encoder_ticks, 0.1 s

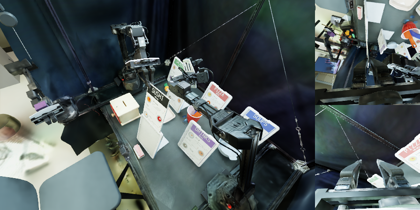R joints -3 23 -15 87 -82 -19, 234 32 366, 99 11 4, 9 -47 -88, 46. L joints -9 -10 -8 -6 66 162, -86 36 389, -18 -62 -76, 96 6 -28, 1. Camera -306 -332 772, 37 53 -77, 82 -58 0
2009,2305,1878,3035,1110,1830,46,1949,1935,1956,1985,2804,3887,1

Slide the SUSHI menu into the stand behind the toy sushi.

2009,2305,1878,3035,1110,1830,46,1947,1958,1961,1979,2798,3891,0
